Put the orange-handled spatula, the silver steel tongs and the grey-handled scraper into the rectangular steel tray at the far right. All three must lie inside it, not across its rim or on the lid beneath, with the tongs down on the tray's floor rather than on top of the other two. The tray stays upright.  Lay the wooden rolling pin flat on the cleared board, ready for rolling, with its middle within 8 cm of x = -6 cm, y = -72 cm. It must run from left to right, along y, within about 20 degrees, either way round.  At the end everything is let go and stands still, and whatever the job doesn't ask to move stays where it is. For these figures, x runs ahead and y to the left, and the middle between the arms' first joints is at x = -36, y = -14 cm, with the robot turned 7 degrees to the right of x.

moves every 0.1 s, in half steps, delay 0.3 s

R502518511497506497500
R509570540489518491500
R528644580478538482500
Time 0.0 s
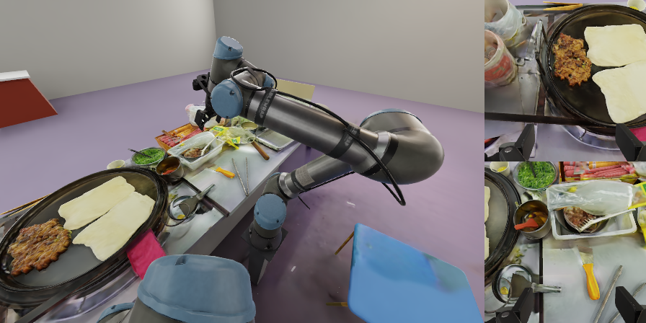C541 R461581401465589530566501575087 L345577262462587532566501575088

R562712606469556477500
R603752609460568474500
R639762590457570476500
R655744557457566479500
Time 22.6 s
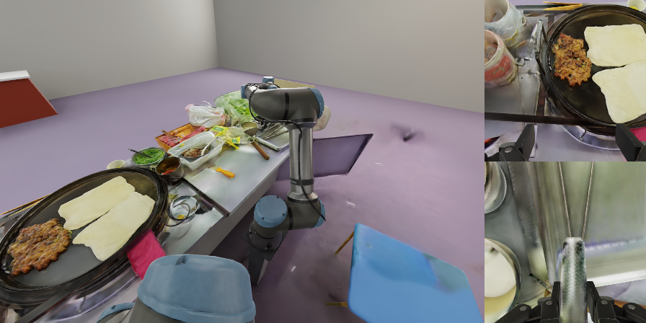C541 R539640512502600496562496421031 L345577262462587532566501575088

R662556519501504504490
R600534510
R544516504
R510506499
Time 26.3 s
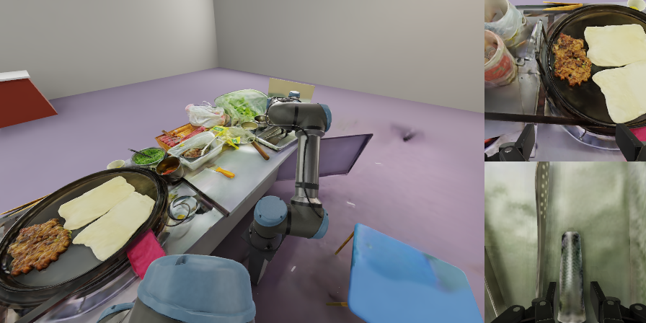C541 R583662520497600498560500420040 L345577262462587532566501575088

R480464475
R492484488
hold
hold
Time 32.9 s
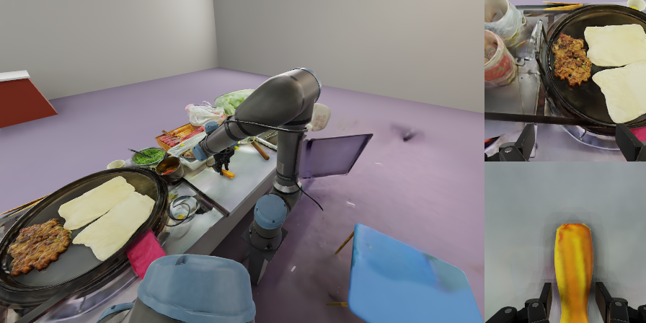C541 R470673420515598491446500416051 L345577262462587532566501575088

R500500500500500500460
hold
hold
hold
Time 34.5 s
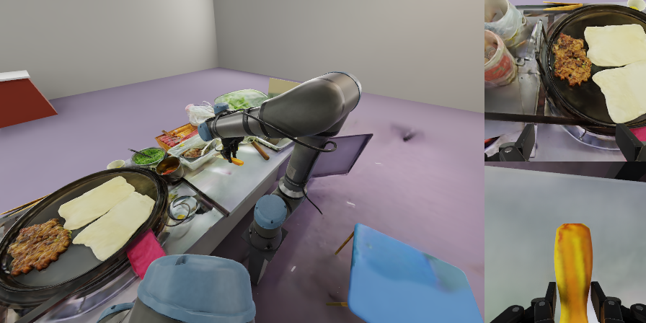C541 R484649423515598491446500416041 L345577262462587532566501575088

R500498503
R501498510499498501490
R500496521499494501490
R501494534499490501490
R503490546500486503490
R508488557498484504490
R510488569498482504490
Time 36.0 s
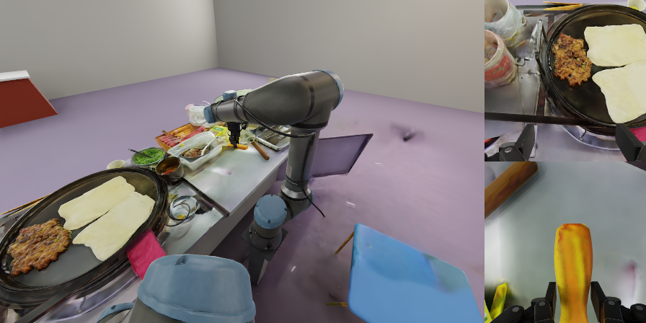C541 R490644454511599494473497404041 L345577262462587532566501575088

R584498621503466503490
R595502622503464503490
R607506619501462501490
R617508616503462500490
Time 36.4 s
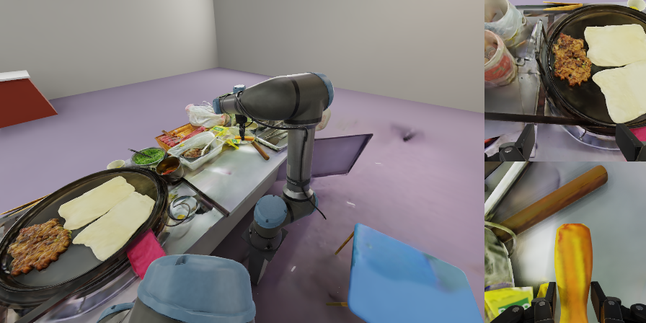C541 R502642476509600497494497400041 L345577262462587532566501575088

R624510609503464500490
R634514603504464499490
R639516596504464499490
R644520586503464497490
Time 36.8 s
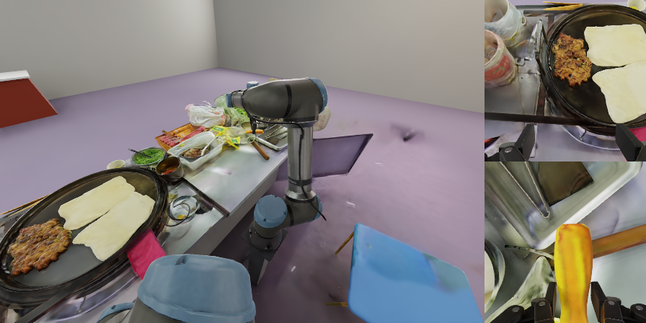C541 R521643497508600501517499401041 L345577262462587532566501575088

R647520578503466497490
R649522568503468497490
R648524555503468497490
R643524546502470496490
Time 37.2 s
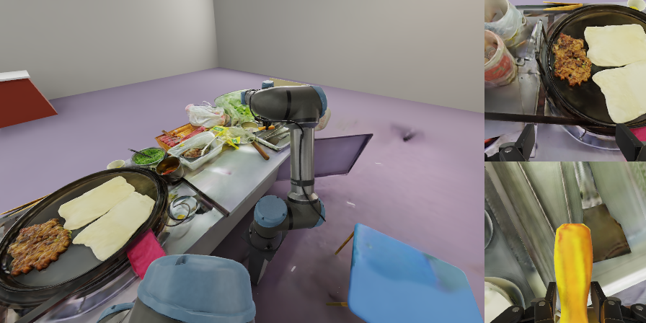C541 R543644512508600505536501407041 L345577262462587532566501575088

R638526538502472496490
R631526530500474494490
R622524523502476496490
R609520518502478496490
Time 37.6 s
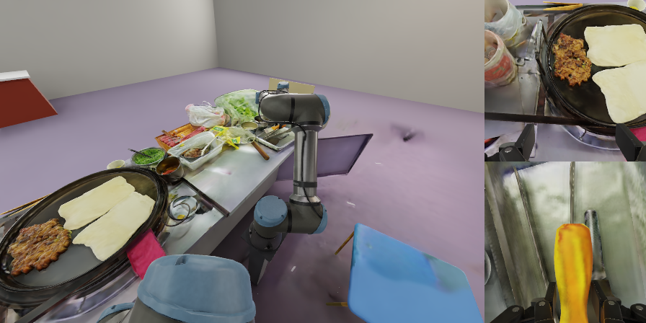C541 R573648524509599509556502417041 L345577262462587532566501575088

R599520511502482496490
R583518509502484496490
R566516505500488497490
R548512503500492497490
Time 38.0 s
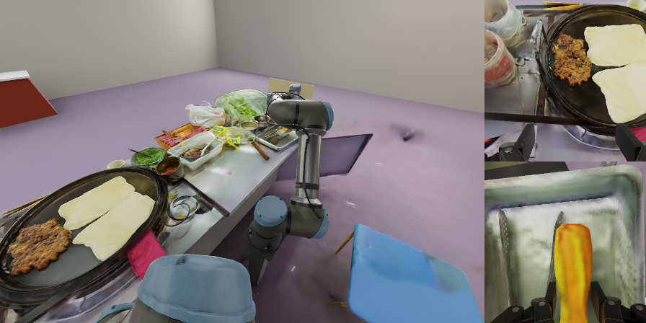C541 R594652528511599511568501426041 L345577262462587532566501575088

R530510500
R513508499
R504504502
hold
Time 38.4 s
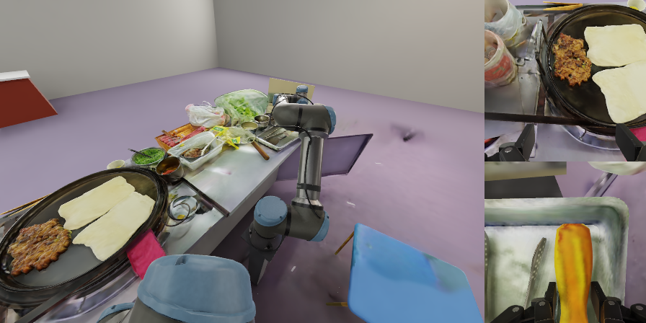C541 R606654529512599513573500431041 L345577262462587532566501575088

hold
R499504499
R499504499
hold
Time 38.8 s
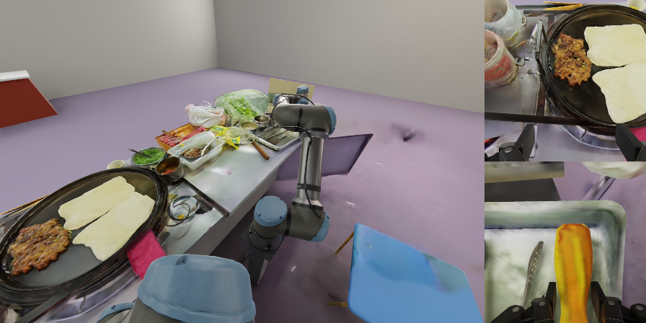C541 R607654529512598513573500432041 L345577262462587532566501575088

hold
hold
R500512500
R500524500
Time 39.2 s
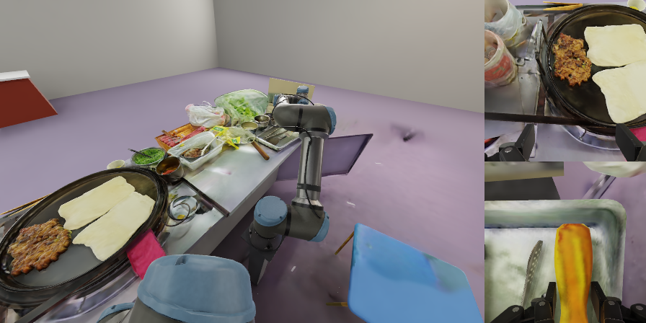C541 R607655529512598513573500432041 L345577262462587532566501575088

R500530500
R500532500
R500532500
R500536500
R500536500
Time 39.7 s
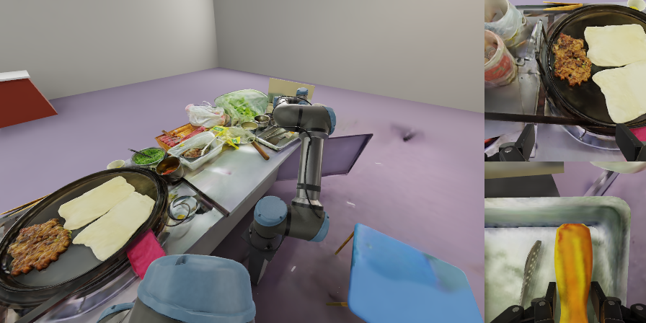C541 R607658529512598513573500432041 L345577262462587532566501575088

R500536500
R499528499
R499522499
R499516499
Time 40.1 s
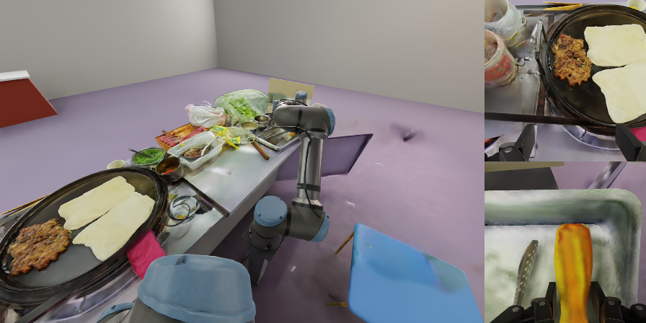C541 R607664529512598513573500432041 L345577262462587532566501575088

R500510500500498500514
R500506500500498500509
R500502500500498500509
hold
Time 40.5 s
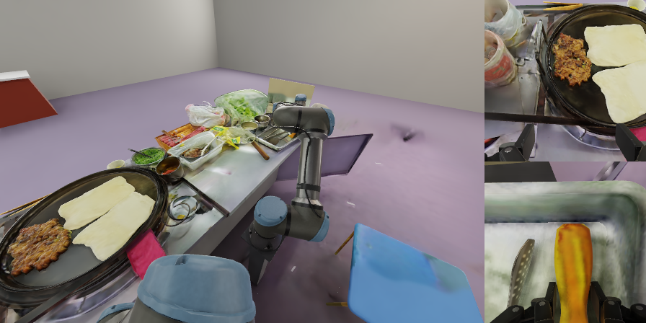C541 R607668529512598513573500432041 L345577262462587532566501575088

hold
hold
hold
hold
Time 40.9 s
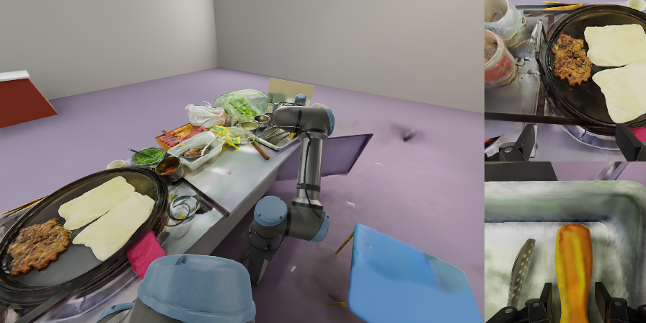C541 R607668529512598513574500432050 L345577262462587532566501575088

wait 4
R495466497
R489432494
R481412490500500500505
R474414491501500501505
R467428484500500500505
R461432481
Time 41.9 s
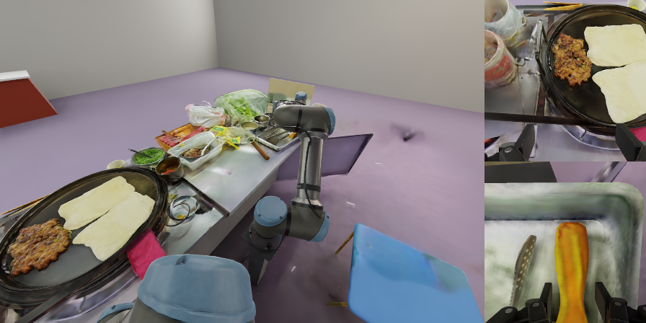C541 R606662528512599512573499432050 L345577262462587532566501575088

R472456487
R488476495
R499492501
R500494500
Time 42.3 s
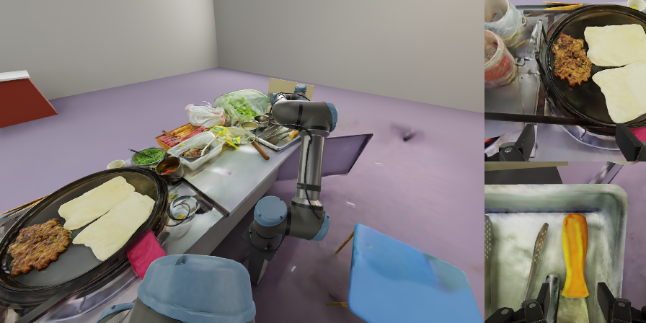C541 R601652525512599512573499432055 L345577262462587532566501575088

R500494500
R499494501
R499494501
R499494501
R500496500
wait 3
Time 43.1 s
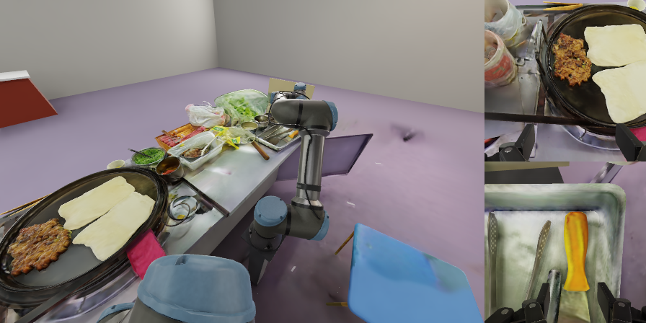C541 R600649525512599512574499432055 L345577262462587532566501575088

hold
R489500497500496500500
R457500488497484500500
R411500472494466500500
R370500453490448501500
R341500433489432502500
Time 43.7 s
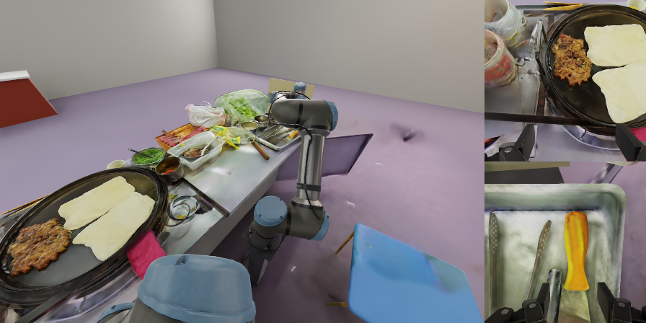C541 R599649525512599512574500432055 L345577262462587532566501575088

R327504411487424504500
R322510391487418504500
R327514373487416504500
R343516366489418502500
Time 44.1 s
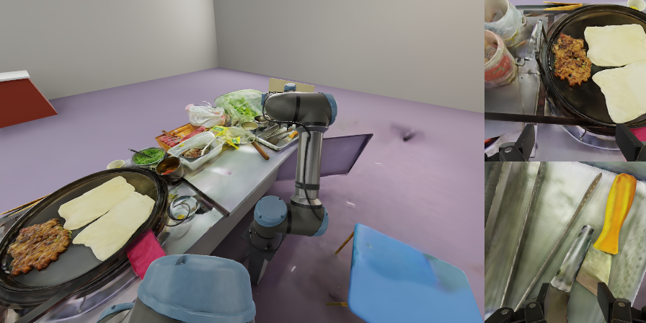C541 R579649517508599510590497456055 L345577262462587532566501575088

R365518366489426502500
R392520379491436502500
R423516402493450504500
R454512436497468503500
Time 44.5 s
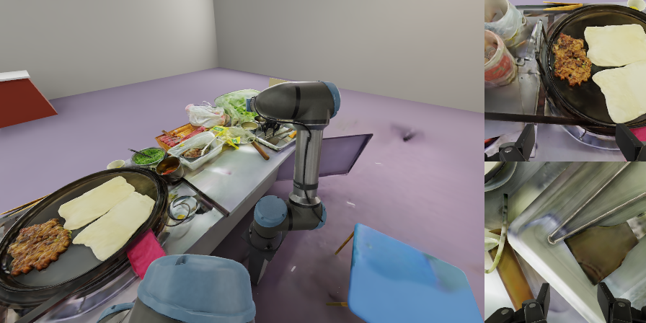C541 R545651493502600504599497512055 L345577262462587532566501575088

R480504472499486501500
R493502493
hold
hold
